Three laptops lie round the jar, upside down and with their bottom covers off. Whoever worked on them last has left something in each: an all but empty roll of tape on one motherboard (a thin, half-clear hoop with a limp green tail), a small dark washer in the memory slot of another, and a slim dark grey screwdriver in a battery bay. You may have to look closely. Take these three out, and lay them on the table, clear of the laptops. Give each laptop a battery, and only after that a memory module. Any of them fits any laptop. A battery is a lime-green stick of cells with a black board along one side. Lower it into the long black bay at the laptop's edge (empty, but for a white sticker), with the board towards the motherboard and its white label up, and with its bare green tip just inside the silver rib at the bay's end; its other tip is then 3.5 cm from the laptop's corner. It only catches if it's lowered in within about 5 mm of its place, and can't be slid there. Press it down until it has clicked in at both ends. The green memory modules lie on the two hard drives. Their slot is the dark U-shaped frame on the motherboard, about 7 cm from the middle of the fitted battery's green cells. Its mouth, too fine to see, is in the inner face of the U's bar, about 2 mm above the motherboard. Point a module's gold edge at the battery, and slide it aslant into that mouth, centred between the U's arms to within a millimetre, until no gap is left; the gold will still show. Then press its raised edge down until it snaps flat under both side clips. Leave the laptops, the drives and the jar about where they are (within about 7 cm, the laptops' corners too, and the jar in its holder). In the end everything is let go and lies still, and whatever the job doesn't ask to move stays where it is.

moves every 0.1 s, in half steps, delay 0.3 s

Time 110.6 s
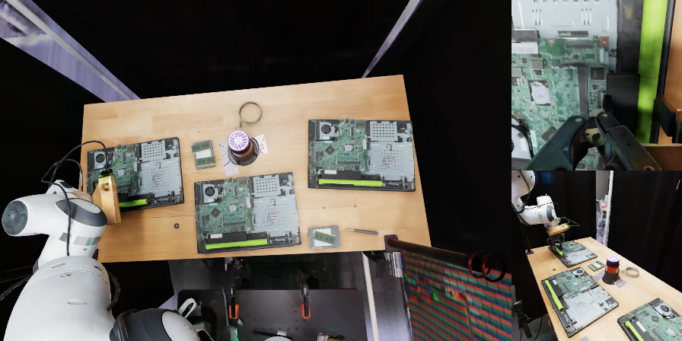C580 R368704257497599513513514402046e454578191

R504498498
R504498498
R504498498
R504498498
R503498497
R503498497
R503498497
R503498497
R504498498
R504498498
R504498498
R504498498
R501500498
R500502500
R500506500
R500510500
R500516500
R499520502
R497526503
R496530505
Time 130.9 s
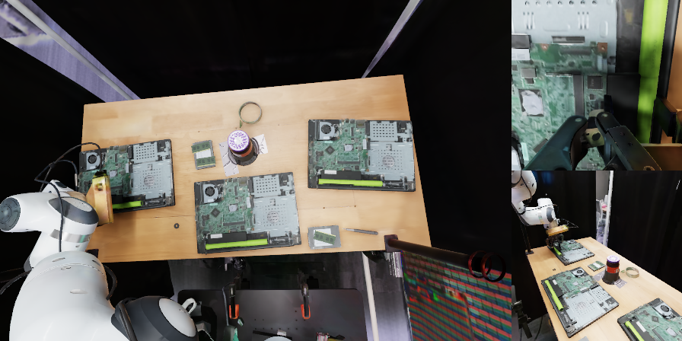C580 R361708255499599510513510401046e450585192

R489500507
R489500507
R489500507
R489500507
R489500507
R489500507
R489500507
R489502507
R490502505
R495502503
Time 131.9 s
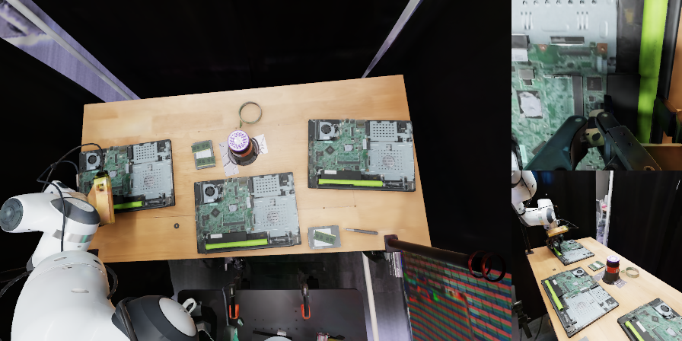C580 R361709255498599510513510401046e450586192

hold
hold
hold
hold
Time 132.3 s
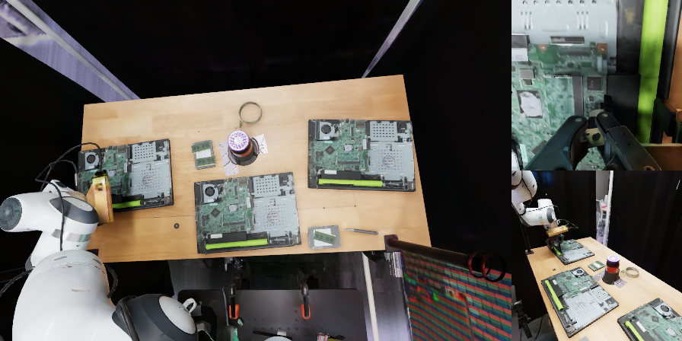C580 R359708256498599510513510401045e449587192

R503494500
R503486500
R500478500
R500470500
R496466499497500500490
R490462499
R493466499
R496472499
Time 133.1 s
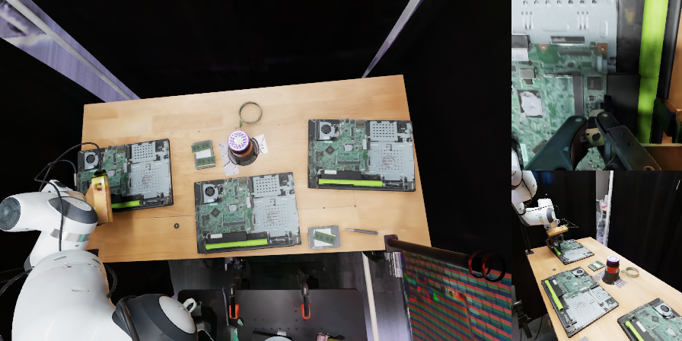C580 R359708256498599510513510401045e449587192

R500478500
R504484498
R512490495
R514496493
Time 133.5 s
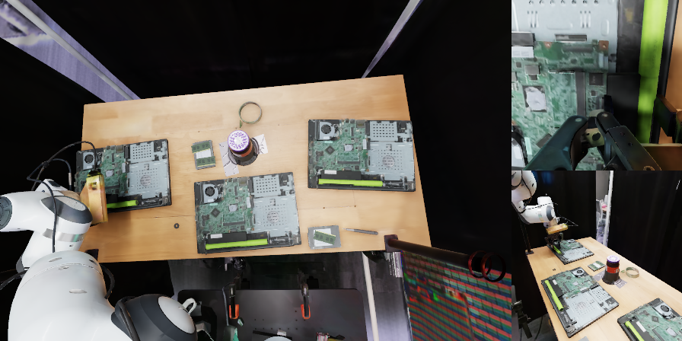C580 R357705256497599510513510401045e449587192

R512498492
R509500492
R508500491
R506500492
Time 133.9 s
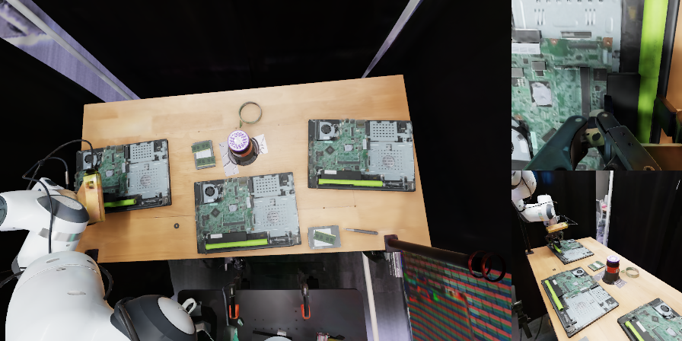C580 R357703257498599510513511401045e449586192

R502500494
hold
hold
hold
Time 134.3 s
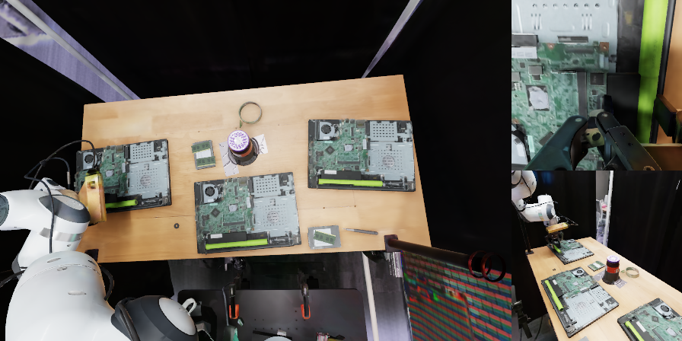C580 R358704256498600509513509401045e450586192

hold
hold
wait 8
R493502502497500500490
R489502501496500499490
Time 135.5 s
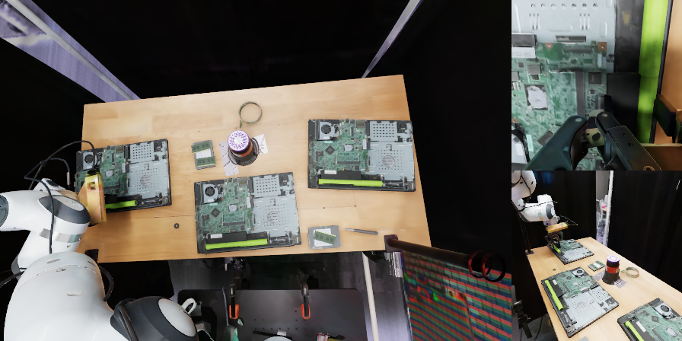C580 R358703256498600509513509401045e450585192

R487502502
R489502504
R490504502
R492506504
R493506502
R493506502
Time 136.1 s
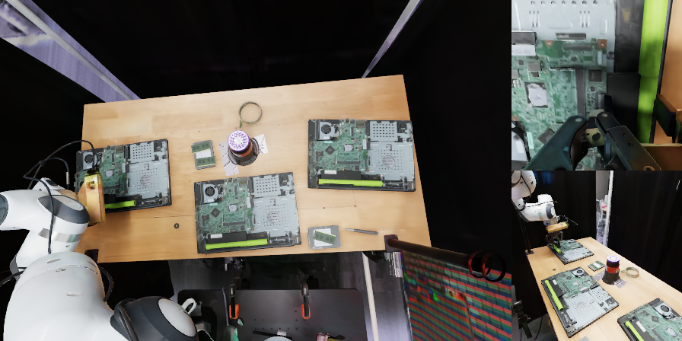C580 R357703255497600508513509401045e450585192

R492506504
R493504502
R495502503
hold
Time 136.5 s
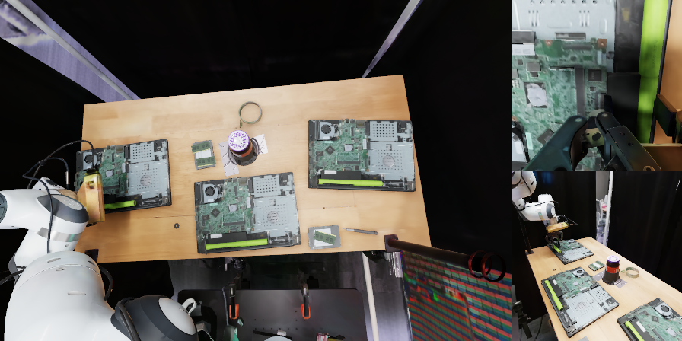C580 R357703255498600508513508401045e450586192

hold
hold
hold
hold
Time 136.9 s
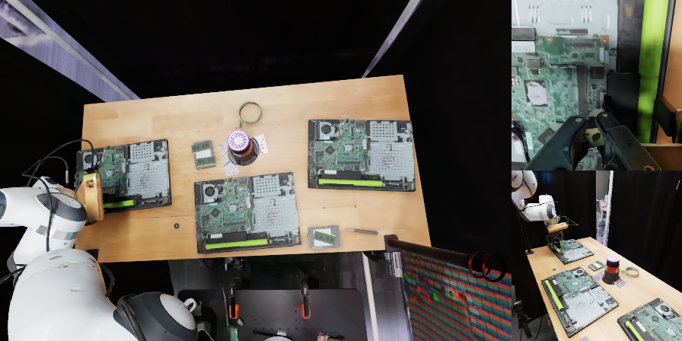C580 R356704256498600507513507401045e449588193

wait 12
R503502500
R502502501
R502506501
R502510501
R502516501
R500522503
R499526504
R498530506
R496532505
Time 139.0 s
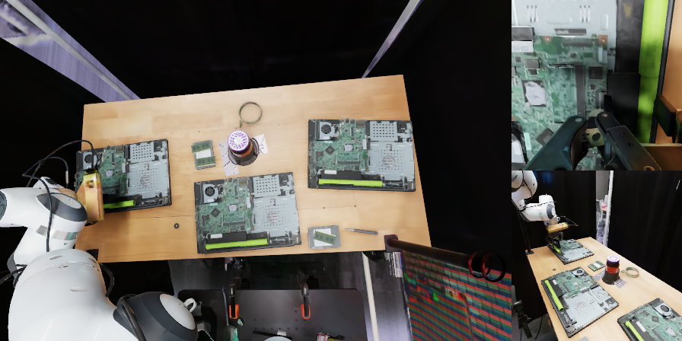C580 R356704256498600507513507401045e449588193

R496532505
R495534503
R496536499
R495540496
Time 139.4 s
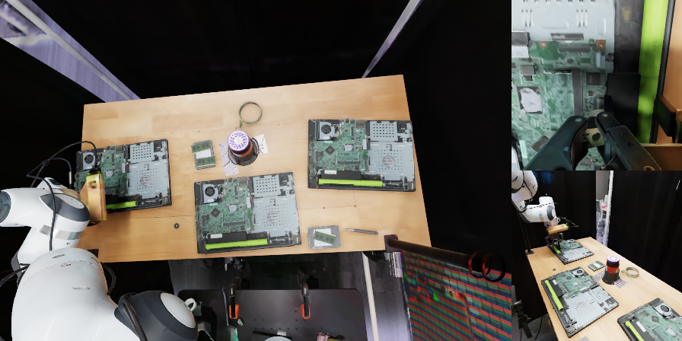C580 R357706255499600506513506401045e449588193

R497540495
R501546493
R502550491
R501548490
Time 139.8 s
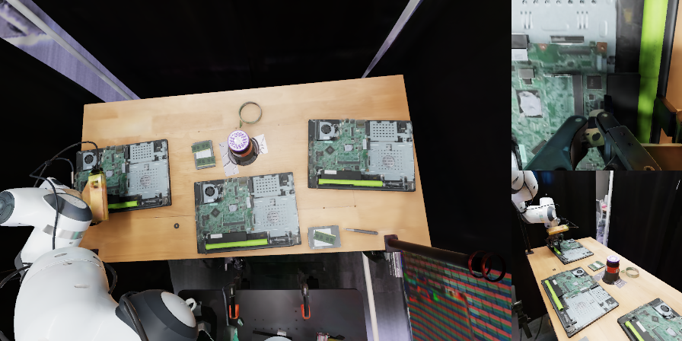C580 R357707255499600506513506401045e449589193

R501542493
R494520498
R489500504
R489502504
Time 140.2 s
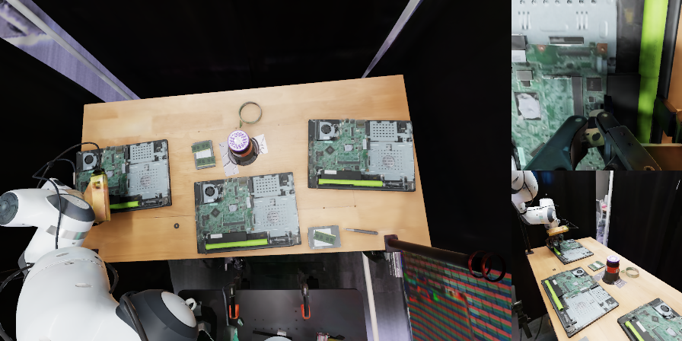C580 R358709255498600506513507401045e449589193

R489502504
R489502504
R489502504
R489502504
R489502504
R490502505
R492502506
R495502506
R498502506
R500502506
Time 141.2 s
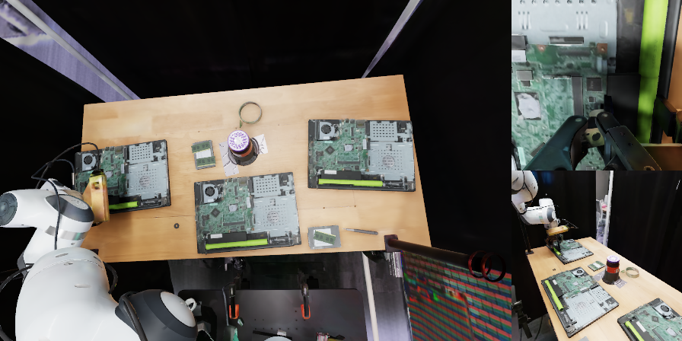C580 R357709255498600507513507401045e448589193

R502502504
R503502503
R503502503
R503502503
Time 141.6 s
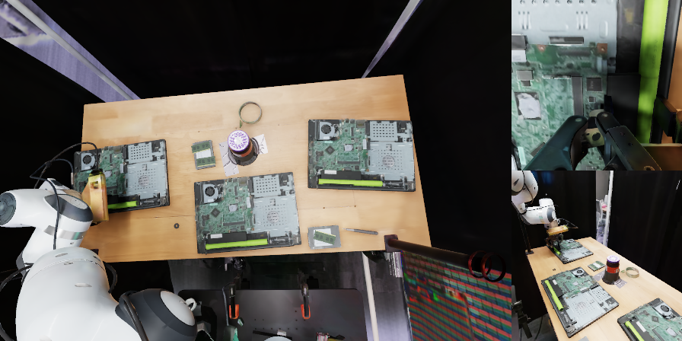C580 R356709255498600507513507401045e448590193

R503502503
R503502503
R503502503
R504502501
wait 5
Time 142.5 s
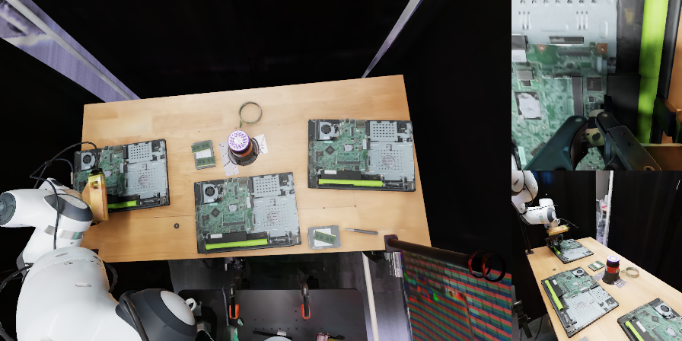C580 R356709256498600507513507401045e448590193

hold
R503494500
R503486500
R503478500
R501470498
R496466499498500499490
R491460498
R490460497
R487462497
R488466495
R488468495
R488468495
R488468495
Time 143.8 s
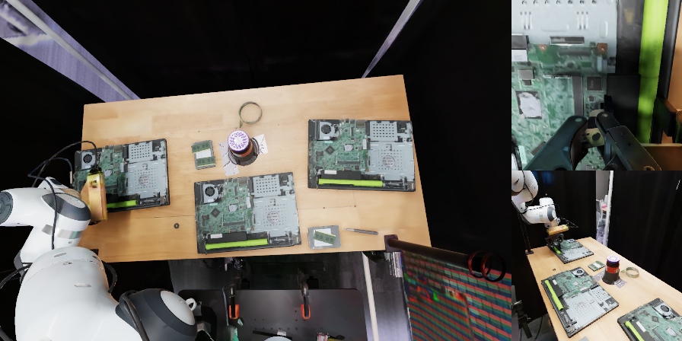C580 R356708256499600507513507401045e448590193

R488470495
R491474495
R498486493
R506504492
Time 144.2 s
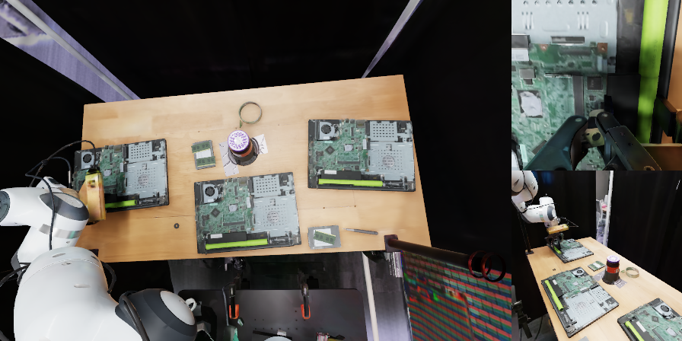C580 R356706256499600507513507401045e448590193

R509518492
R509522492
R507518495
R503512500
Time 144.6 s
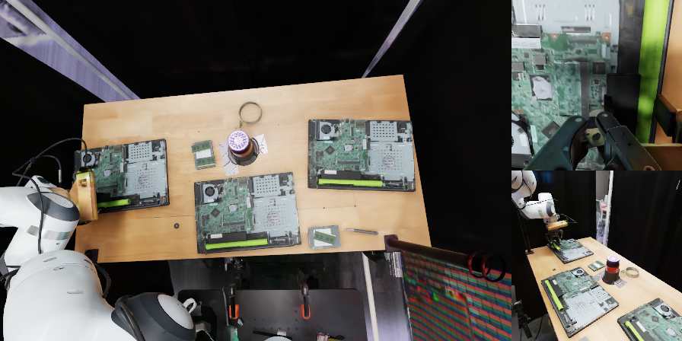C580 R354701256498600508513508401045e448588192

R499506504
R495502506
R493502505
R493502502
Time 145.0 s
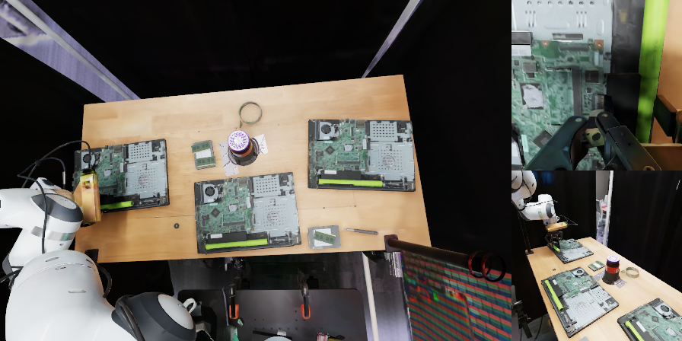C580 R356703255500600507513506401045e448588192

R493502502
R496502502
hold
hold
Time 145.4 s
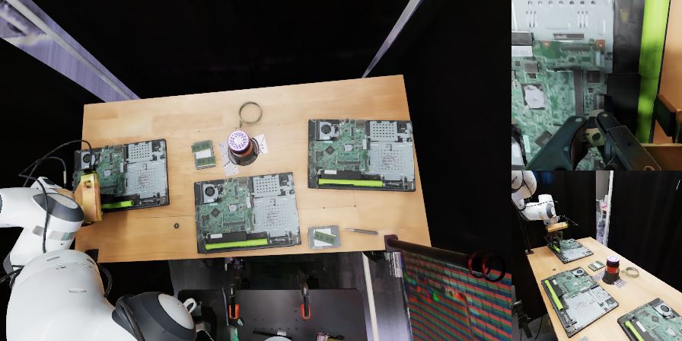C580 R355703255499600507512507401045e448588192

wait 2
R496502505
R494504508
R494508508
R495512506
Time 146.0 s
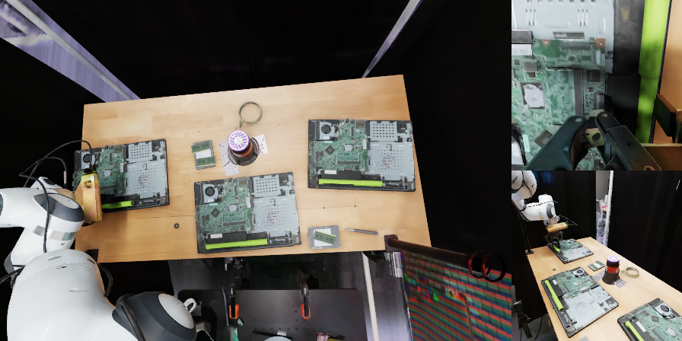C580 R355704255499600507513507401045e448589192

R496516505
R497518503
R496520505
R495522503
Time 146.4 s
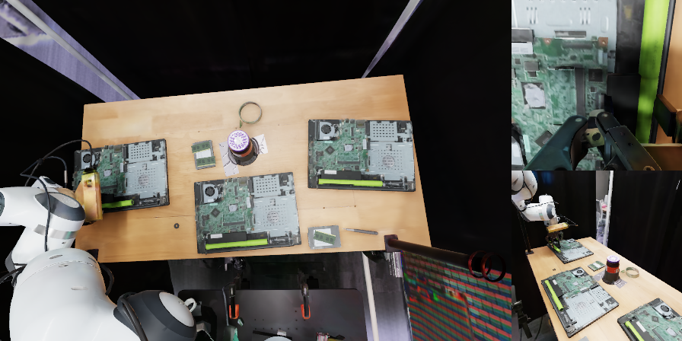C580 R355704256498600507513507401045e448589193

R494524500
R497524497
R498528496
R501534496
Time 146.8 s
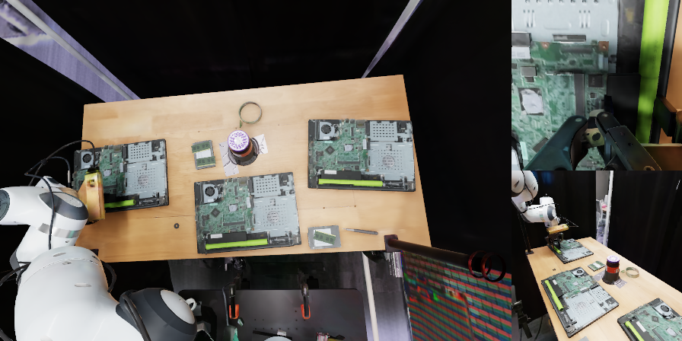C580 R355707256499600506513506401045e448591193

R504538493
R506542490
R509546487
R510552485
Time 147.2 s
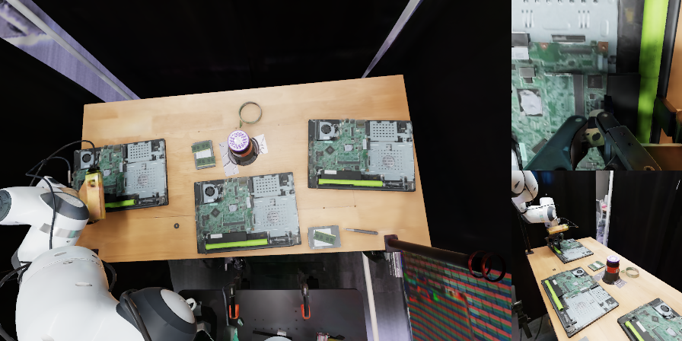C580 R355707256498600507513507401045e447591193

R510552485
R511550483
R506528490
R501502496
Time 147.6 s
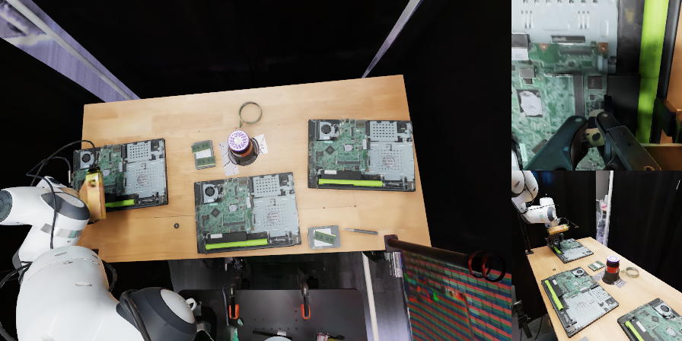C580 R355708257498600507513507401045e447591193

R501502496
R501502496
R501502496
R501502496
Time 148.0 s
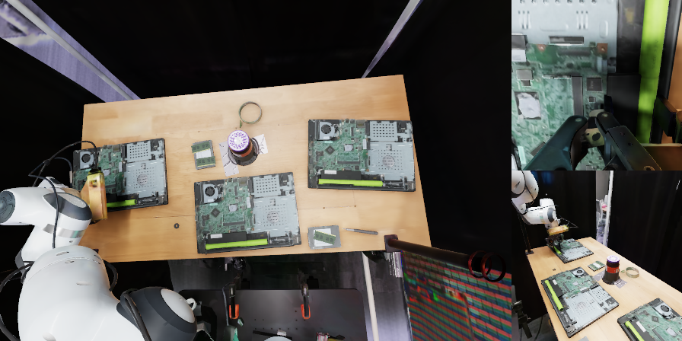C580 R354709257497600507513507401045e447592193

R501502496
R501502496
R501502496
R501502496
R503502497
R503502497
hold
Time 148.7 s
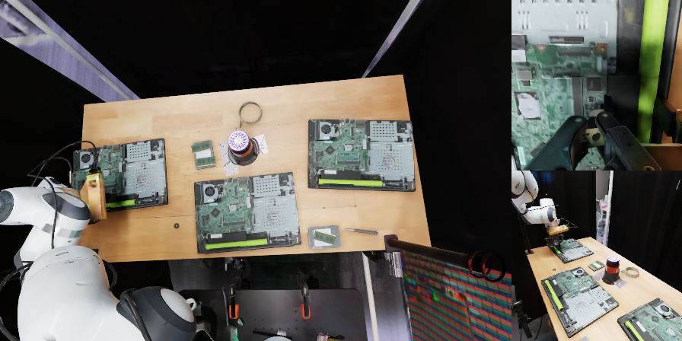C580 R354709256498600507513507401045e447592193

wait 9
R501502498500500500514
R501502498500500500510
R501502498500500500510
hold
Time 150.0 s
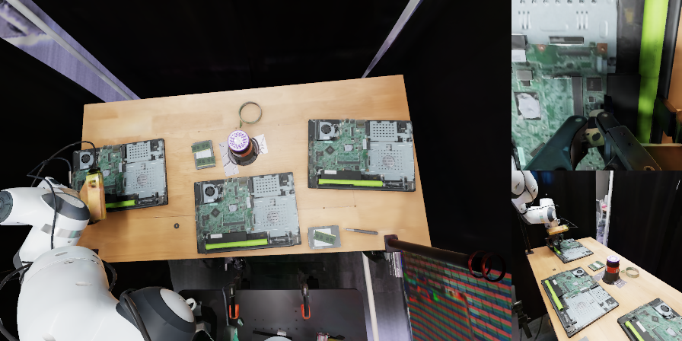C580 R354709256498600507513507401045e447592193

R502496507
R502494507
R502494507
R502494507
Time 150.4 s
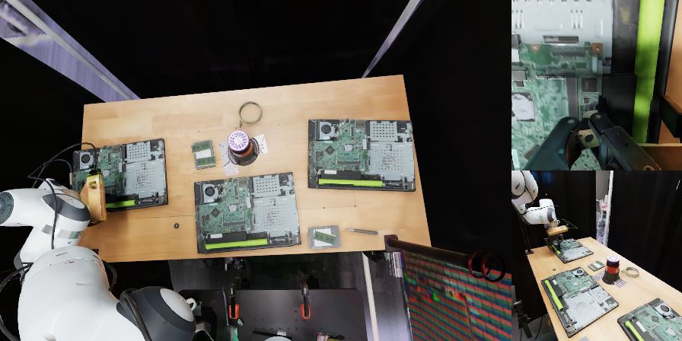C580 R355710255499600506514506401055e447592193

R502494507
R502496507
R499496504
R499496502
R498496499
R498496499
hold
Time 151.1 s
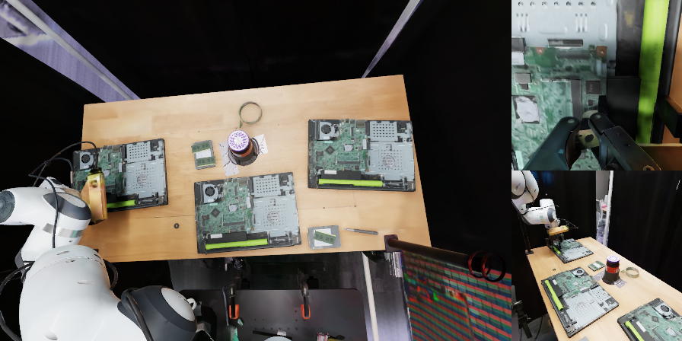C580 R355709256499600506513506401055e447592193

hold
hold
R501502496
R501502496
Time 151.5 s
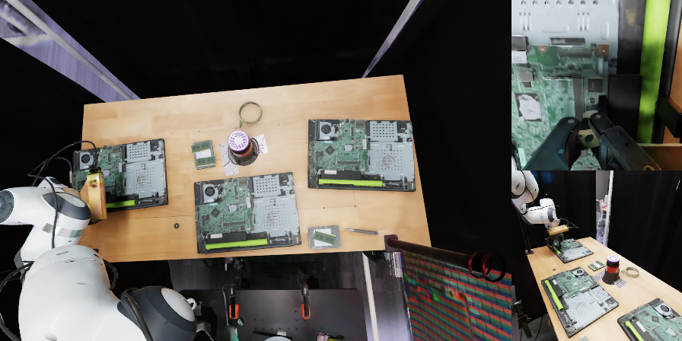C580 R355709256498600507513507401055e447592193

R500502497
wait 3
R498498499500500500475
R498496499500500500475
R500496500500500500478
R501496498500500500485
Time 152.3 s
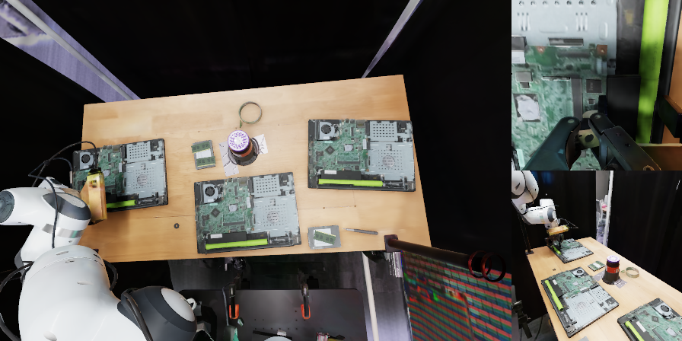C580 R355709256498600507513507401054e447592193

R500496500500500500485
R500498500500500500485
R506502500
R513506500
R520508501
R527510502
R537510503
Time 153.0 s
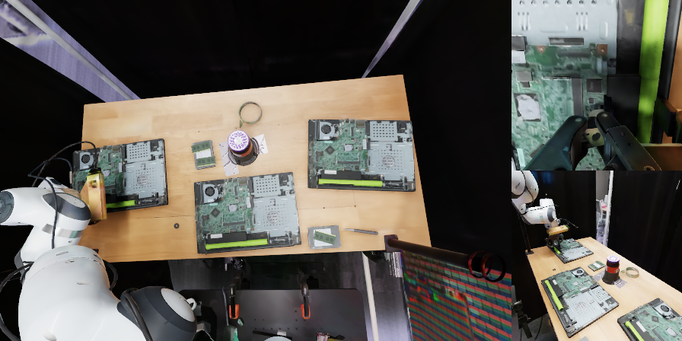C580 R355709256498600507513507401046e447592193

R547512503
R553510506
R556510505
R559510505
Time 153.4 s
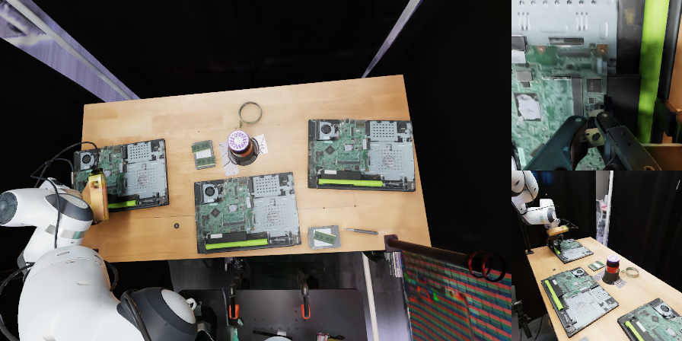C580 R356709256497600507513507401046e448590193

R559510505
R549510505
R546510505
R543510505
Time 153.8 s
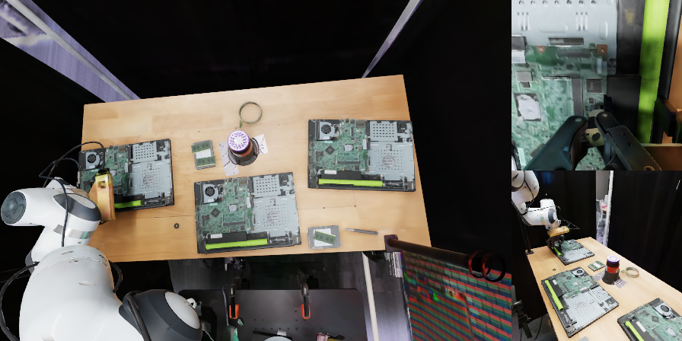C580 R360709256497600507512507401046e450587194

R541510504
R536510504
R535510506
R535510506
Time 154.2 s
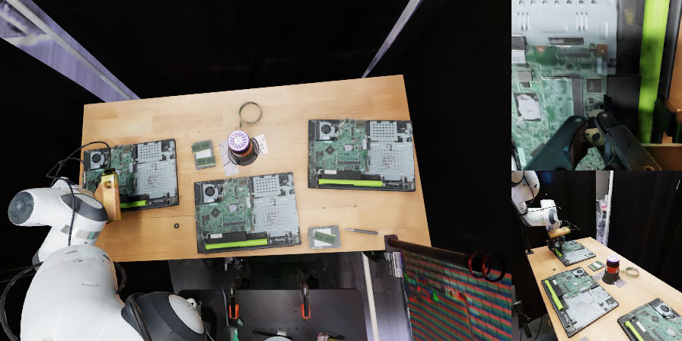C580 R365709256497600507512507401046e453584194

R537510505
R536510507
R533510507
R528510508
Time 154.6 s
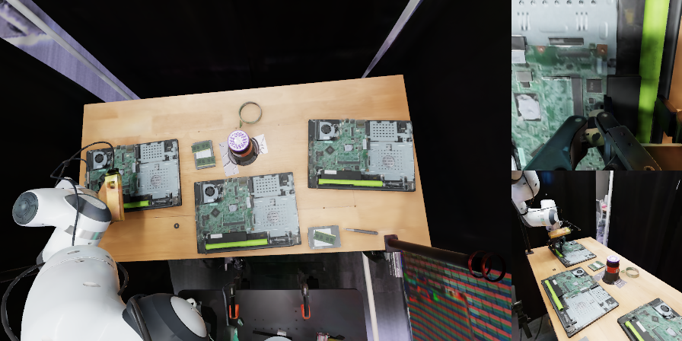C580 R367709256497600507512507401046e454583194

R523510507
R518510507
R518510507
R515510507
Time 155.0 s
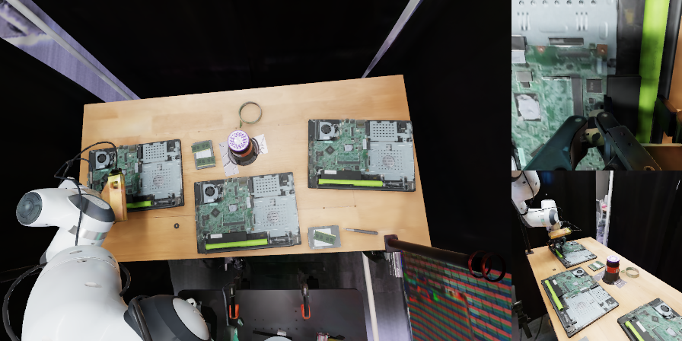C580 R369709256497600507511507401046e455582194

R513510506
R512510505
R510510503
R509508505
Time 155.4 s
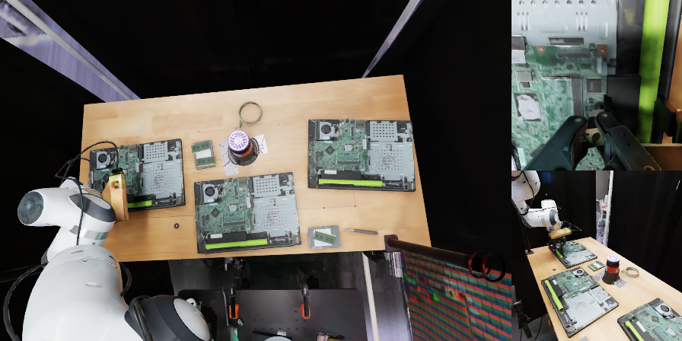C580 R370709256497600507512507401046e455581194

R507510504
R507510504
R507510504
R504504501
